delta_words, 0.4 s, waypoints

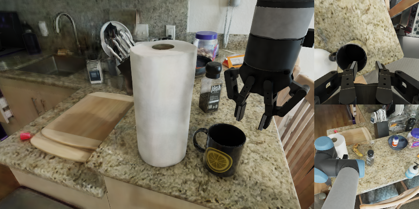R 182 219 305, 0 100 0, 72 0 -70, 36. Camera 384, -1 52 85, 100 2 0

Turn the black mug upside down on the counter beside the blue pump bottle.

R left 7 down 12 near 4 cw 1
